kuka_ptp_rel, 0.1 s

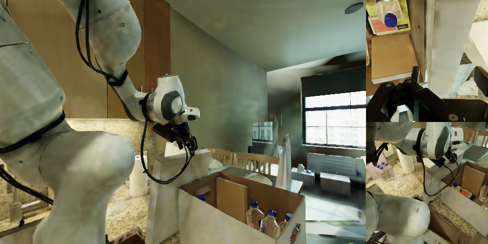R joints 20 -37 -20 -165 -13 160 28, 445 36 414, 49 13 -86, 21 94 27, 72. Camera -105 -348 547, 81 59 0, 59 -81 -2

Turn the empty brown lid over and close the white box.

PTP_REL {A1 0.16, A2 0.68, A3 -0.11, A4 0.06, A5 0.08, A6 0.61, A7 -0.01}
GRIP(71.8)
